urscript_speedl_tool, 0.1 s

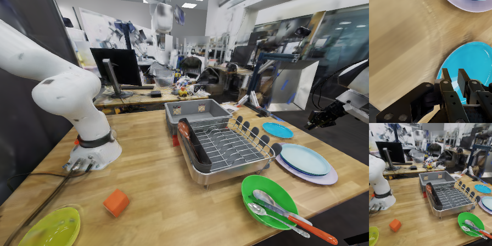R 727 371 546, -38 92 13, -88 -40 24, 18. Camera 469, 1 55 84, 100 -2 0

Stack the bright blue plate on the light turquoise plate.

speedl(in_tool([-0.058, 0.001, 0.028, 0.03, -0.02, 0.05]), a=5)
rq_move(206)
